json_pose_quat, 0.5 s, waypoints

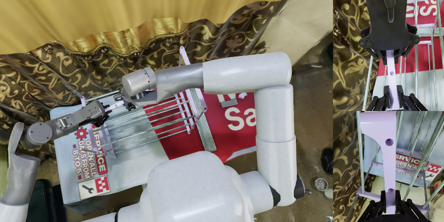R 386 135 427, 14 31 -94, -95 -22 -21, 13. L 368 196 443, 31 -67 -67, -95 -22 -21, 13. Camera 121 44 1231, 23 -6 -97, -25 -97 0
{"right": {"position": [0.386, 0.135, 0.427], "rotation": [0.165, -0.781, 0.602, 0.039], "gripper": 0.013}, "left": {"position": [0.368, 0.196, 0.443], "rotation": [0.166, 0.689, -0.601, 0.368], "gripper": 0.013}}

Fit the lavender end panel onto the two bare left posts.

{"right": {"position": [0.388, 0.133, 0.426], "rotation": [0.167, -0.780, 0.603, 0.035], "gripper": 0.000}, "left": {"position": [0.368, 0.195, 0.443], "rotation": [0.166, 0.688, -0.602, 0.368], "gripper": 0.030}}
